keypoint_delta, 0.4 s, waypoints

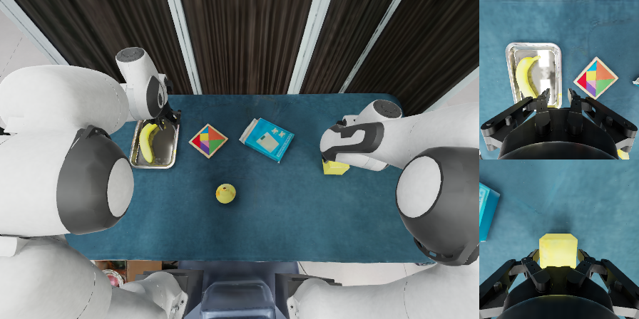R 366 812 359, -1 100 0, 100 1 -1, 85. L -274 744 475, 0 100 0, 100 0 -1, 40. Camera 869, -1 91 41, 100 1 0

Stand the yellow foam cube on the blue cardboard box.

R499512502506501501497500499 L500500500495500499504500499
